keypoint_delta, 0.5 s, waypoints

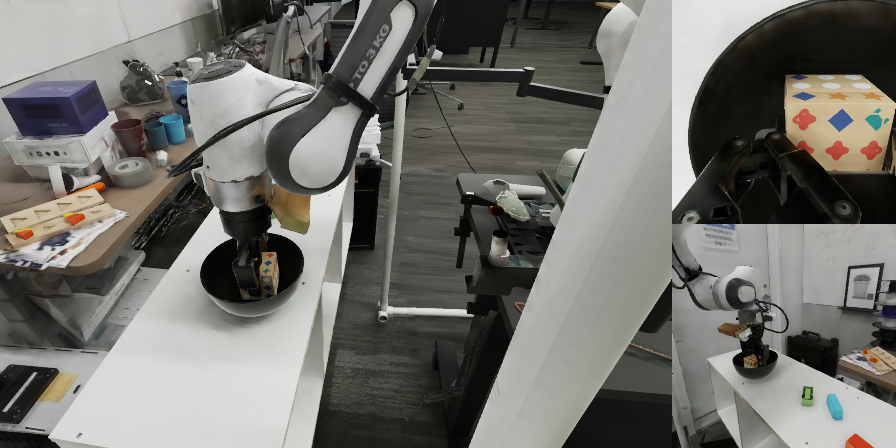R -134 462 457, 2 100 1, 0 1 -100, 59. Camera 497, 0 60 80, 100 0 0

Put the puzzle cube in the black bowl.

R496507499495501460496501540
